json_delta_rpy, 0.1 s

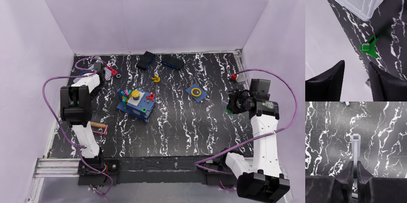R 229 -316 205, 62 16 -76, 26 -97 0, 5. L 372 431 80, 18 65 -74, -38 -64 -66, 37. Camera -178 29 962, 50 1 -87, -1 -100 -1

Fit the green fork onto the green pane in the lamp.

{"right": {"position": {"x": 0.0, "y": 0.4, "z": 0.0}, "rotation": {"roll": 0.1, "pitch": 0.0, "yaw": 0.1}, "grip": 0.00}, "left": {"position": {"x": -0.8, "y": 1.5, "z": -3.9}, "rotation": {"roll": 0.0, "pitch": 0.2, "yaw": -0.1}, "grip": 0.42}}
